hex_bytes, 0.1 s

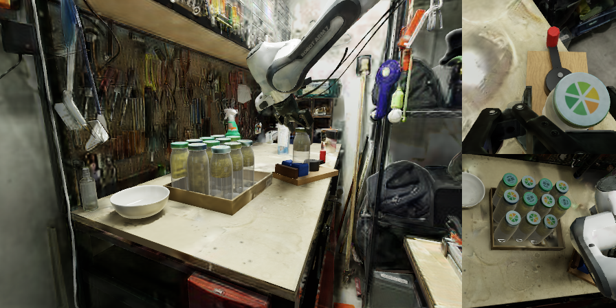R 261 85 858, 55 75 37, 55 0 -83, 76. Camera 262, 0 19 98, 100 1 0

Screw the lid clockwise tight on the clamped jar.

7FE7FC7FD81772A7D022A
